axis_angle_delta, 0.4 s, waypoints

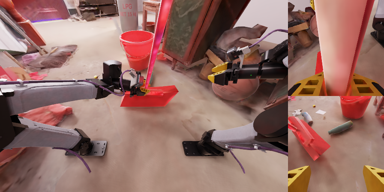R 274 -325 294, 56 68 -48, 77 -64 -2, 70. L 235 -13 228, 3 -98 -21, -94 5 -35, 23. Camera -77 9 549, 63 -1 -78, 0 -100 1

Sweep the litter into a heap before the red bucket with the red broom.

right position: 0.1 0.0 0.1; rotation: -0.26 -0.63 0.73 0.7; gripper: 7.0
left position: -0.8 0.1 8.5; rotation: -0.41 -0.91 -0.06 5.7; gripper: 0.0
